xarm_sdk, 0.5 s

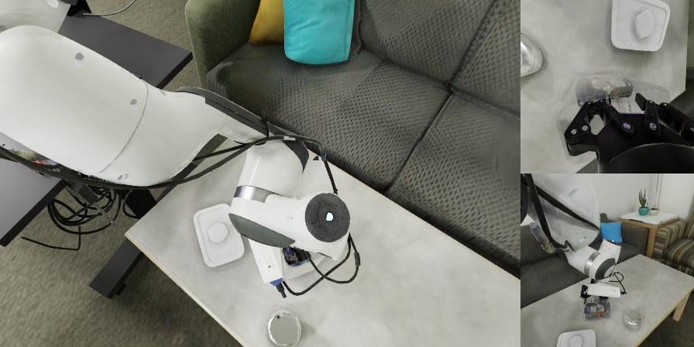R 585 51 90, -24 21 -95, -72 62 31, 69. Camera 665 -222 814, -25 46 -85, 88 48 0
arm.set_servo_cartesian([584.7, 50.5, 90.2, 161.6, 0.1, -130.9])
arm.set_gripper_position(665)

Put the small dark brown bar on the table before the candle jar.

arm.set_servo_cartesian([583.3, 49.4, 90.0, 161.7, 0.0, -130.8])
arm.set_gripper_position(232)
